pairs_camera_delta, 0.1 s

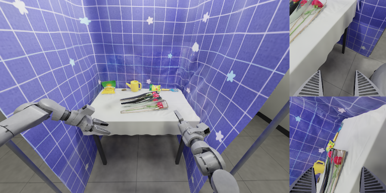R 222 144 708, -4 -27 96, 38 88 27, 96. L -246 210 698, 63 46 63, 45 45 -77, 70. Base. Camera 619, 0 -86 -51

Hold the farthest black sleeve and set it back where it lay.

R: position x=-1 y=-2 z=+0 rotation rx=+0.1 ry=-0.2 rz=+0.3 | L: position x=-3 y=-7 z=+0 rotation rx=+0.3 ry=+0.4 rz=+0.1 grip=-1
